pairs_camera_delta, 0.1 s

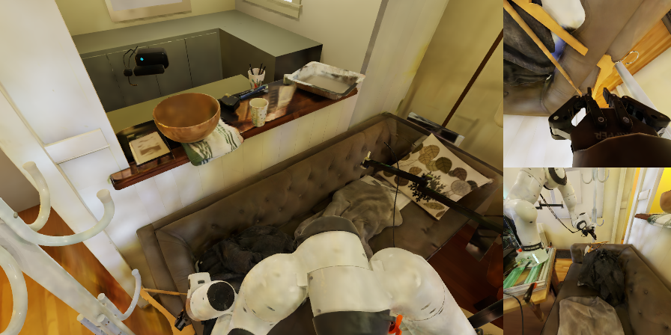R -233 501 897, -46 52 72, -47 55 -69, 34. Camera 1045, 0 -73 -69

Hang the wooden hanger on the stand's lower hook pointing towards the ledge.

position x=-24 y=+7 z=+0 rotation rx=+5.3 ry=-1.2 rz=+4.9 grip=-1
